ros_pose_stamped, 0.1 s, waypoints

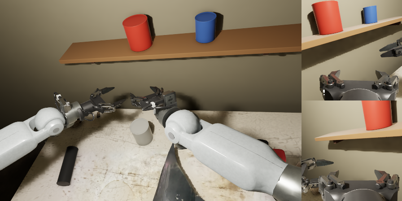R 682 42 359, 72 65 -25, 62 -76 -21, 89. L 680 145 344, 76 -60 -25, -64 -75 -14, 89. Camera 157 -210 894, 64 27 -72, 18 -96 -20
right_pose: {position: {x: 0.6824, y: 0.0422, z: 0.3587}, orientation: {x: -0.763, y: -0.204, z: -0.545, w: 0.282}}
right_gripper: {position: 0.0894}
left_pose: {position: {x: 0.6801, y: 0.1446, z: 0.3436}, orientation: {x: 0.727, y: -0.312, z: 0.591, w: 0.160}}
left_gripper: {position: 0.0894}

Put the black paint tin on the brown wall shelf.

right_pose: {position: {x: 0.6625, y: 0.0443, z: 0.3192}, orientation: {x: -0.747, y: -0.217, z: -0.564, w: 0.277}}
left_pose: {position: {x: 0.6606, y: 0.1479, z: 0.3059}, orientation: {x: 0.706, y: -0.323, z: 0.609, w: 0.161}}
